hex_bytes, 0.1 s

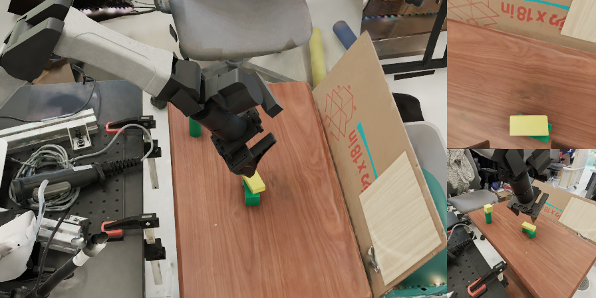R 36 913 798, 55 80 24, 38 2 -93, 74. Camera 1009, 0 74 67, 100 0 0

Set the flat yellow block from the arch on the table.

8008057FD800800800000
